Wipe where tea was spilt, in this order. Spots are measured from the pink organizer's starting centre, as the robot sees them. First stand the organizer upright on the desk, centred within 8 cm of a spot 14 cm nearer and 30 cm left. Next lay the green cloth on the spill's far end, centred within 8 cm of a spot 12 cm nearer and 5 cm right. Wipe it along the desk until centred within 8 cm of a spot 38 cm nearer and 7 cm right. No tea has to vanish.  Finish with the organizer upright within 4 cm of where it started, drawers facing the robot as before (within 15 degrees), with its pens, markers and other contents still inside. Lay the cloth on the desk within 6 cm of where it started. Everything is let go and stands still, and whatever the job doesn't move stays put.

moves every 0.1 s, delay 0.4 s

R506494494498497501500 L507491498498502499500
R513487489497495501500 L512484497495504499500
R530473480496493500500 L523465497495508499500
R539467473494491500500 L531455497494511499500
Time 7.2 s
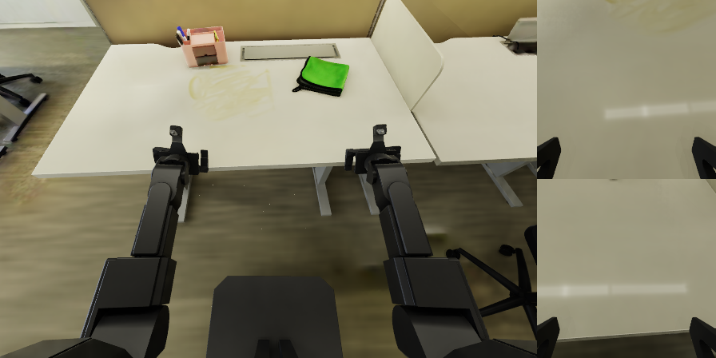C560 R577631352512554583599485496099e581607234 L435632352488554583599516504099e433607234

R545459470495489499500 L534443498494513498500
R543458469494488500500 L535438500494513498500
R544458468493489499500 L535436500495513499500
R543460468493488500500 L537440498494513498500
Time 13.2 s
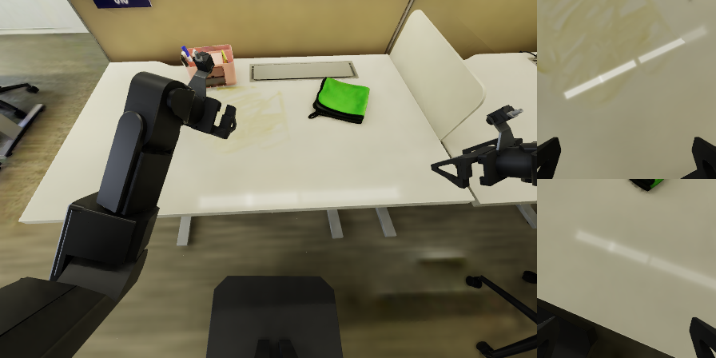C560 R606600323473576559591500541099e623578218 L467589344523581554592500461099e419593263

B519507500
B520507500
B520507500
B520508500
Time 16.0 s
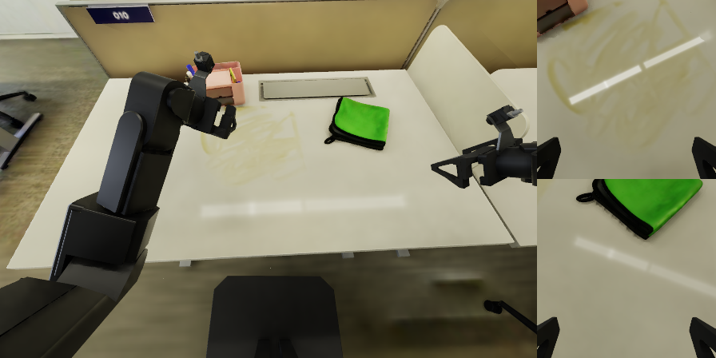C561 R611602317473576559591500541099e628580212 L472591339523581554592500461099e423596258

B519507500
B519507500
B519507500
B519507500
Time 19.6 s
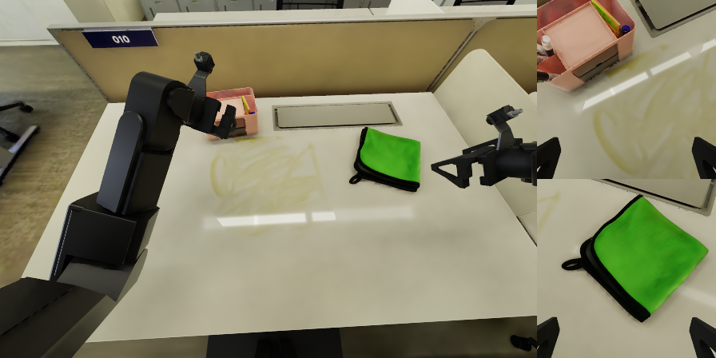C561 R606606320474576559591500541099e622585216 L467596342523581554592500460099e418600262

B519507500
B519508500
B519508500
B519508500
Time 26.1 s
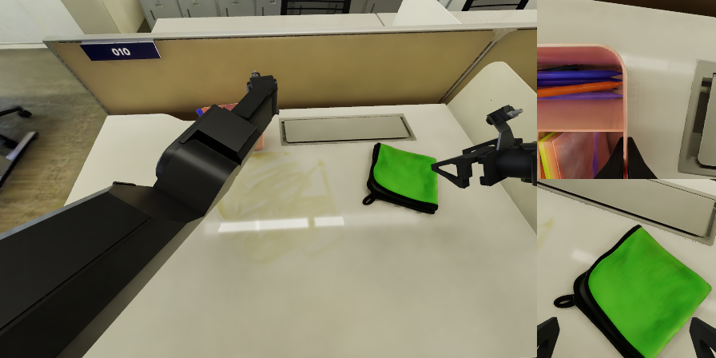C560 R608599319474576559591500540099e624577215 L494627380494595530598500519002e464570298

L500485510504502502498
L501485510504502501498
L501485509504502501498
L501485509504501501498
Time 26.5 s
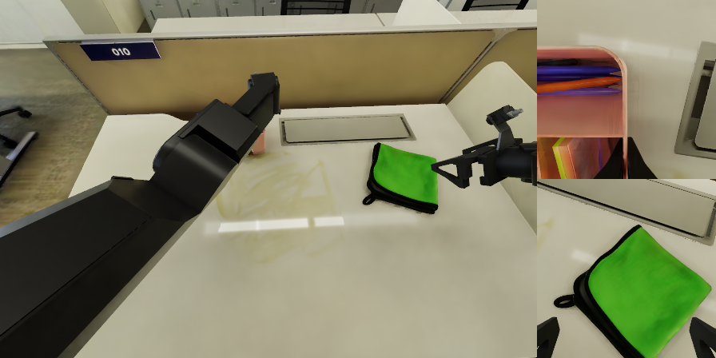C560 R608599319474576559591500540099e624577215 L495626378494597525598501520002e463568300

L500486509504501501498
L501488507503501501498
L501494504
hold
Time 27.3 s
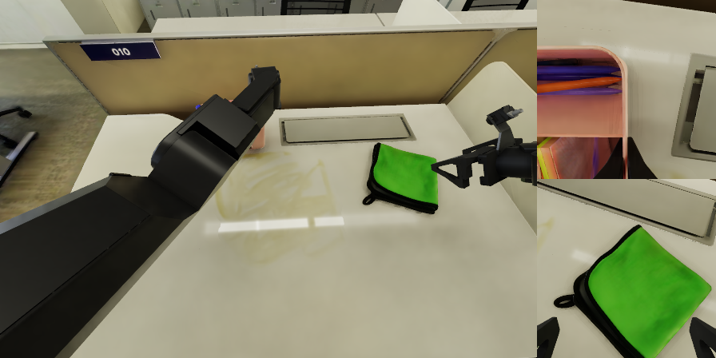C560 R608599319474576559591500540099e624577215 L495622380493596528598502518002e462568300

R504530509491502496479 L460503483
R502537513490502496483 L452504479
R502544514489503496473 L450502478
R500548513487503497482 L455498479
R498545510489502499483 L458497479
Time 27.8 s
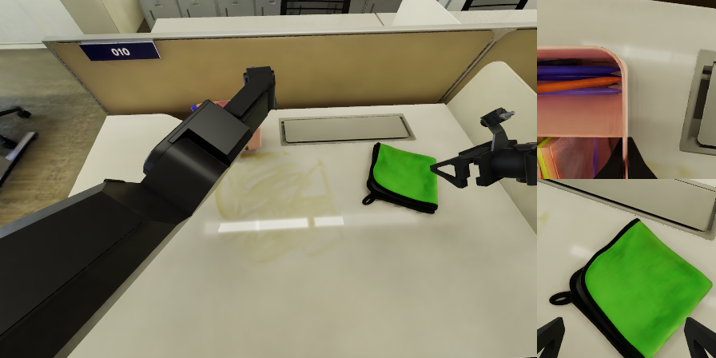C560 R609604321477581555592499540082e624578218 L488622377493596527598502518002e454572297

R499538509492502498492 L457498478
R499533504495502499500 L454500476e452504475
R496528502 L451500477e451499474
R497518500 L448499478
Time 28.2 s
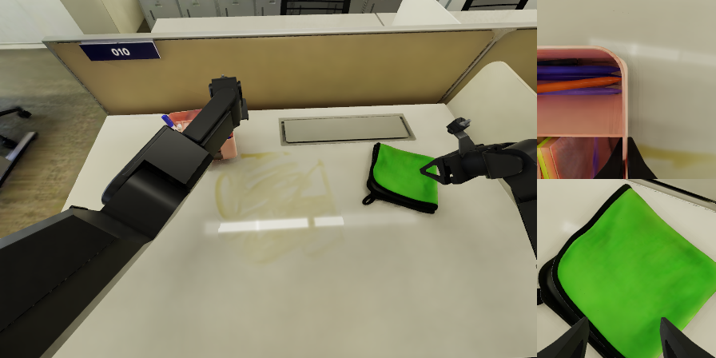C560 R611620326484589543593499537051e623579226 L468622368491596528598504518002e436579288

R497509499 L452499477
R496503501 L455502475
R496503501 L451502476
R496503501 L450503477e462490470
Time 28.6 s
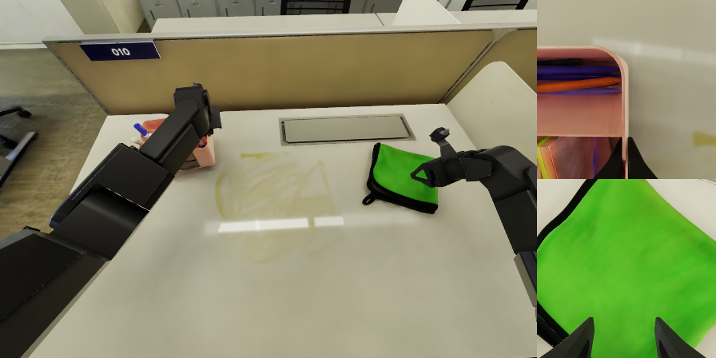C560 R612629327486591540594499535046e621581230 L448622360490595528598505518002e419580278

R496503501 L450504478e463487471
R496502501 L461504482
R498501501 L473506485
L490503493
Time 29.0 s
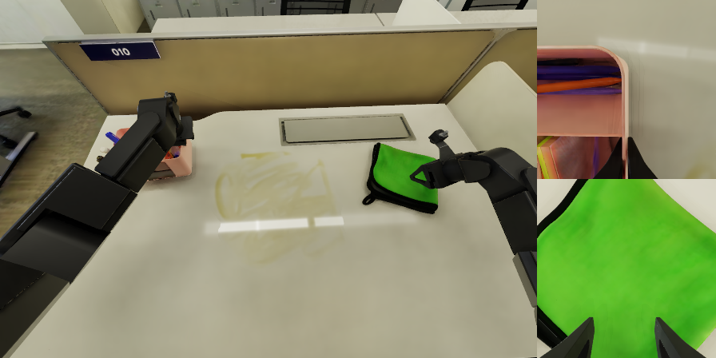C560 R612630327486591540594499535046e621581230 L431623352493596528598502517002e405578268

L495501496
L497499498
L496499498
L496500498
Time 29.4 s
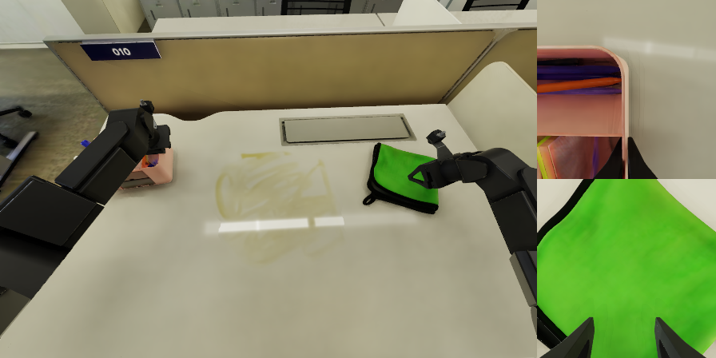C560 R611630327486591539594500535046e620582230 L420625347492596528598503517002e397575262

L495500498
L497501498
L497500499
hold
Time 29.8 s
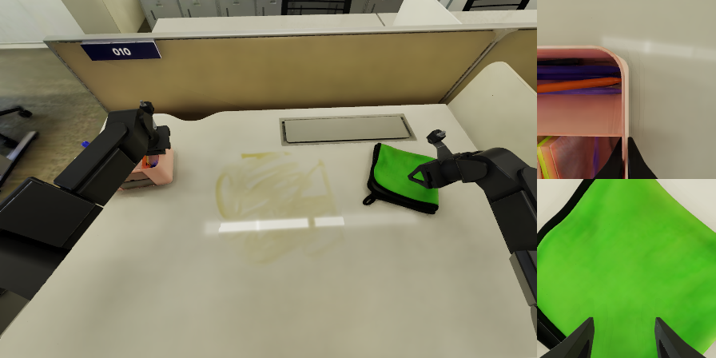C560 R611630327486591539594500535046e620582230 L420625347492596528598503517002e397575261

hold
hold
hold
hold
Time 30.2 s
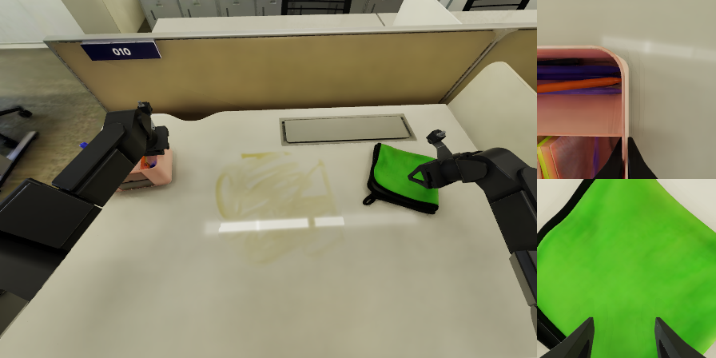C560 R611630327486591539594500535046e620582230 L419625346492596528598503518002e397575261

R499507499 L500504500501500499498
R497513498500499501500 L500508500503500499498
R496517496 L500511498502499499498
R499517496 L502512497501500498498
R501516497 L502510498
R501516497 L502509497
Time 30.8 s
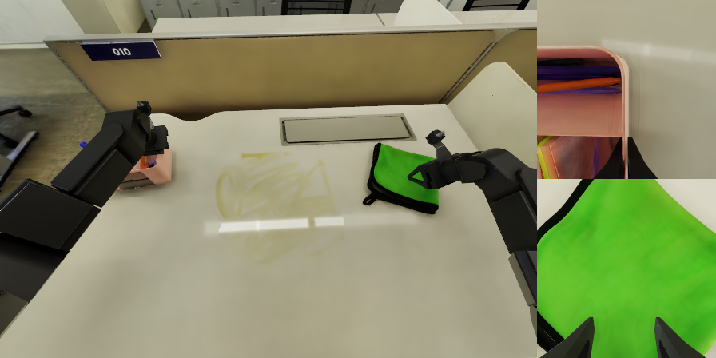C560 R610632327485590540593500536046e620582231 L419625347493595531598502518002e396576260

R501511497 L502509496498499500514
R500507498 L502509496498499500514
R500506497499500500460 L504498492498500499511e495495500
R500506497499500500460 L503486489e489490498
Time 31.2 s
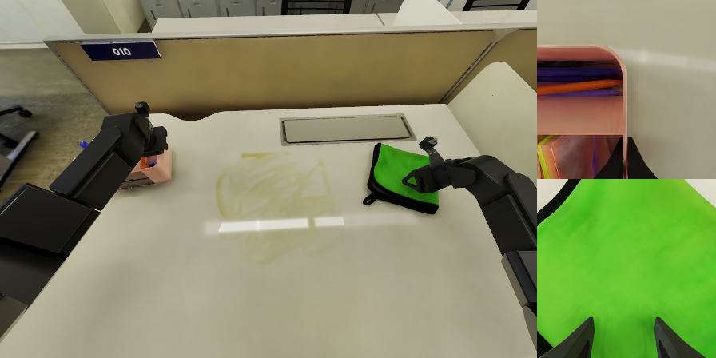C560 R610637327484590540593500536046e619583231 L419625348494594534598500518002e396576259

R501506496498501500469 L504473488500502501506
R500506496498501500490 L506468488501501501506
R499504496499500500492 L508471490501502500509
R499503497499500500492 L507475492501502501507e487484501
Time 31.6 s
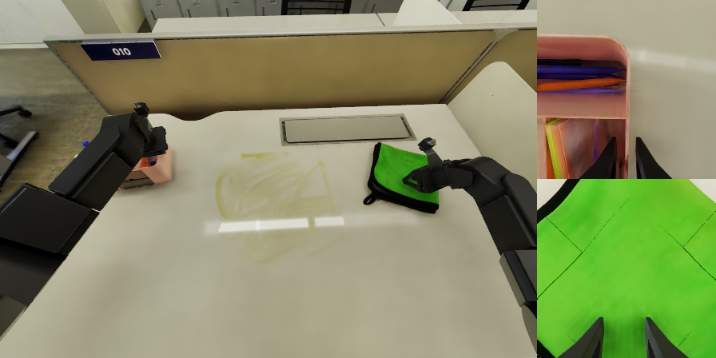C560 R610637328484590541593499536011e619583231 L419624346495594533598499519014e395575258

R500491497499500500492 L504486495e489484503
R500480497 L503493498
R499470500 L505499500
R502464503503500500492 L505502499
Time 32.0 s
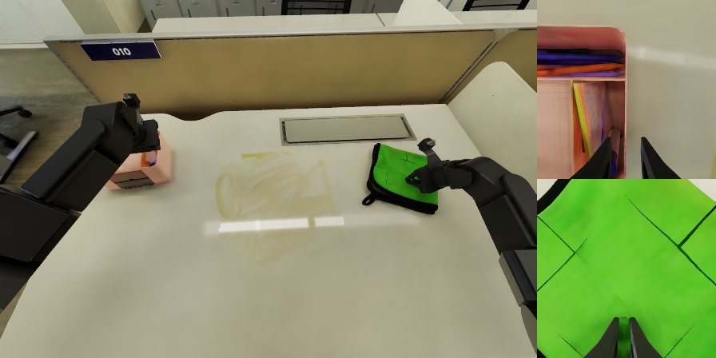C560 R610638328484590541593500536009e619583231 L419613341494594533598499520024e390571257

R505470506504500499492 L504502499e496492504
R507481505504500499492 L504502499e496492504
R505489503
R505490502
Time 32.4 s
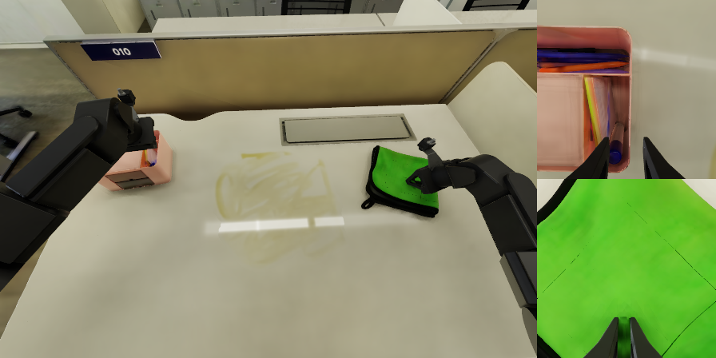C560 R608633325483592536593503536009e619583230 L419611341493594533598500519025e388567258

R505490502
R505490502
R505492502
R503495501
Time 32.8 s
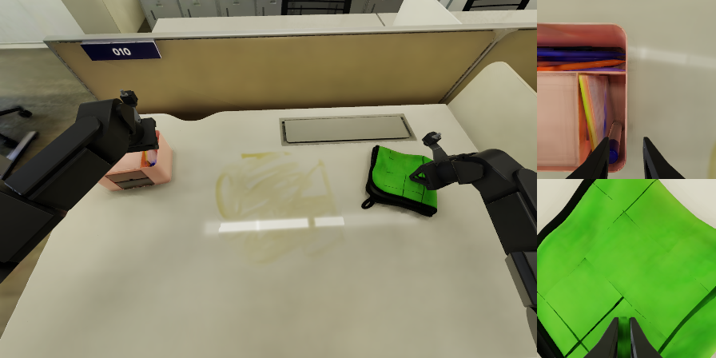C560 R608631326484591537593502536009e620582230 L420612341494594533598500518025e388566258

R501497501
hold
hold
hold
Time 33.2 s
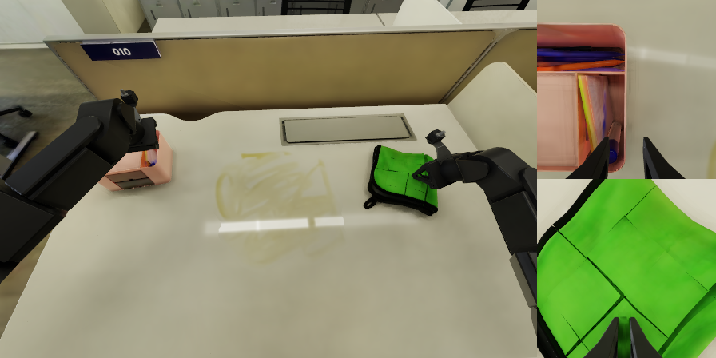C560 R610629326485591539593501536009e620582230 L420612341494594533598500518025e388566259

hold
R500486500502500500492
R500473501505500501492
R500453502509499502492
R499443501510499503492
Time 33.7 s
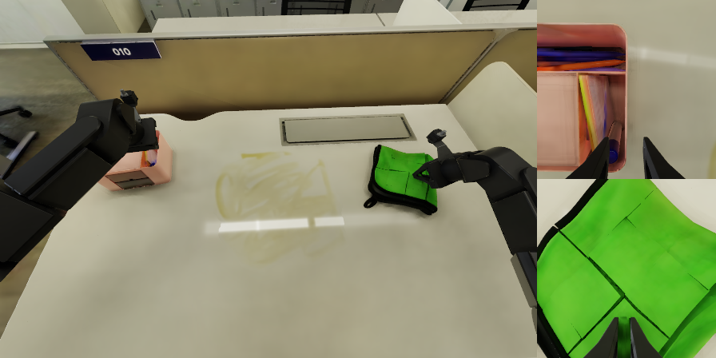C560 R610629326484591539593501536009e621581229 L420612341493594533598500518025e387566259

R489446502510499502492
R478455503509499502492
R455474503505496502492e496504505
R440488504502495501492e491509513
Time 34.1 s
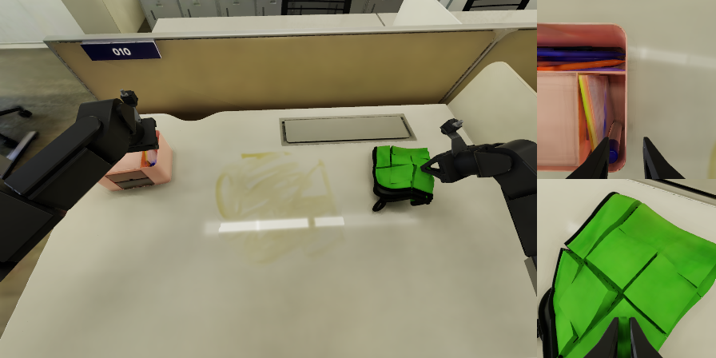C560 R610613327480586547593502536009e622580227 L420612341493594533598500518025e387566259

R425498504501493500492
R423497508503494501492
R420498507502494503492e474520527
R424498507502495501492e476515530
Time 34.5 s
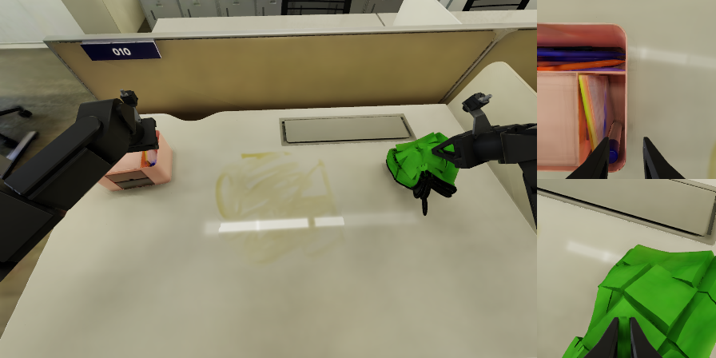C560 R595601327480583551593500537009e620582229 L420612341493594533598500518025e387566259

R427497506502493499492
R422497507502494502492
R421498507501494502492
R422498505501494502492e462511536
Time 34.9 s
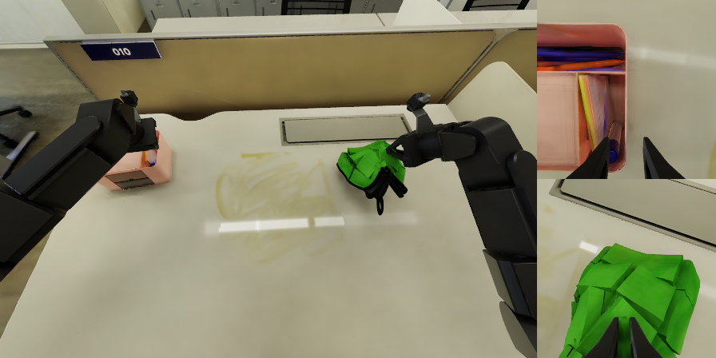C560 R571602330478583551591499541009e612588237 L420612341493594533598500518025e387566259

R425497507501495502492e464506536
R428499506501494500492
R425500507501495501492
R424503505499495501492
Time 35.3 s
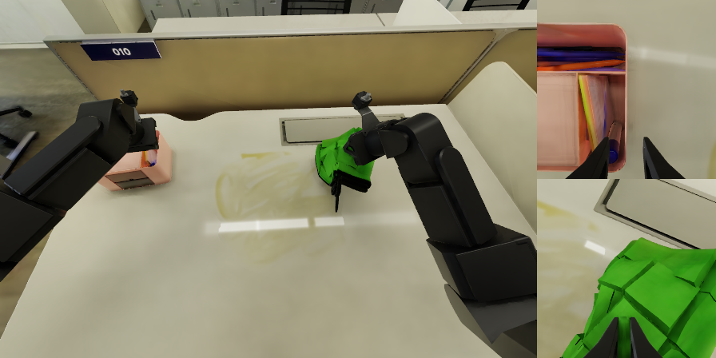C560 R543602332473583550589501546009e598594248 L420612341493594533598500518025e387566259

R426502506499496500492e450500531
R427501507500496500492e451496531
R428501507501495499492
R427502505499495499492
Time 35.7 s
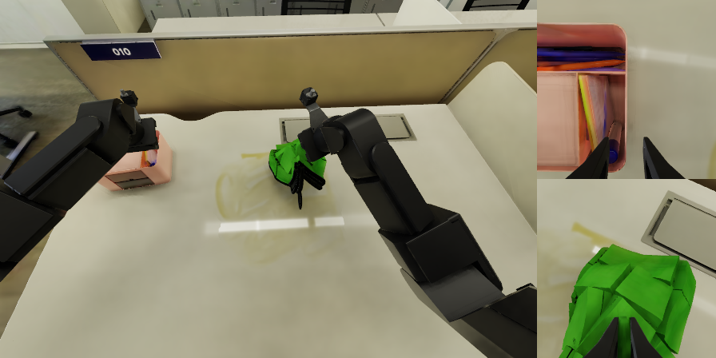C560 R517602334470582549586500551009e582596260 L420612341493594533598500518025e387566258

R428503504499495499492
R431501506500496499492
R445503505500497499492e465481524
R457504504500497499492e476480524
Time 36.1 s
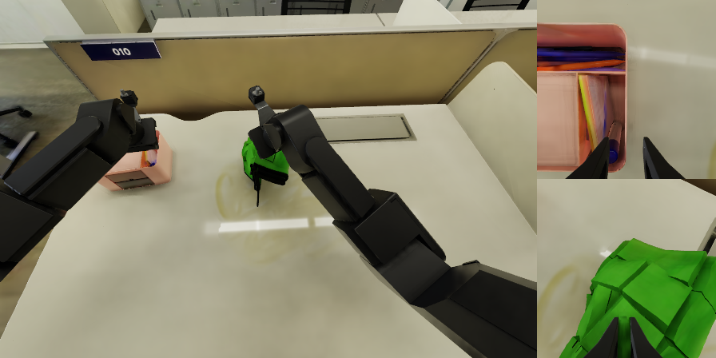C560 R490602336467582547583501556009e563595270 L420612341493594533598500518025e387566258

R482507505499497495492
R496510503497499494492
R514514501496499492492
R528517502495499490492e523490515
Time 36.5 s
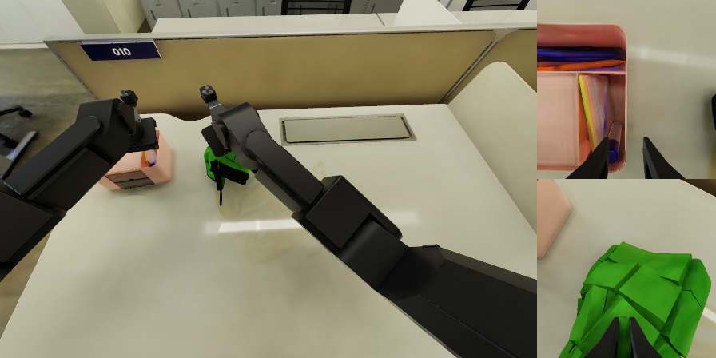C560 R468603338465581546580501559009e549591276 L420612341493594533598500518025e387566258

R542520506496501489492e534488516
R550519511498501487492
R542518505496500490492
R536515503496500491492
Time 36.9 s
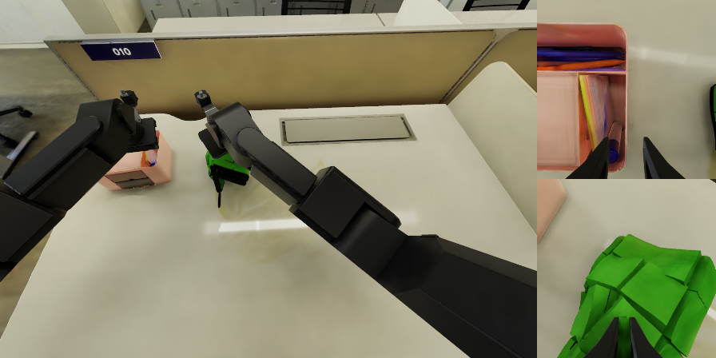C560 R472609337471588538580500560009e552588280 L420612341493594533598500518025e387566258

R522514504498500495492
R509515505499500499492e510493507
R487521503499499505492e496497504
R478527506502499507492
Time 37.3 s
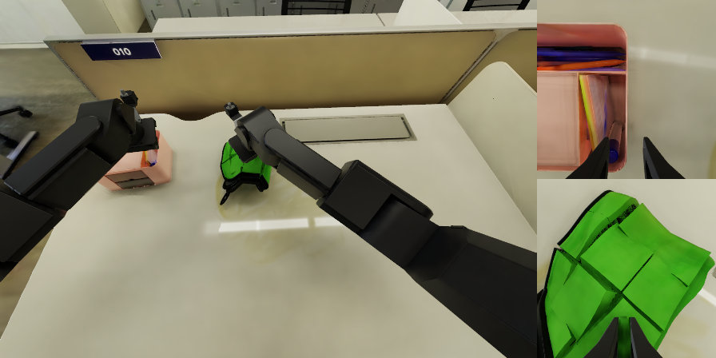C560 R491618339487593533580490559009e563585283 L420612341493594533598500518025e387566258

R477534502499501507492
R474538495497500507492
R483534494498500503492
R496531496
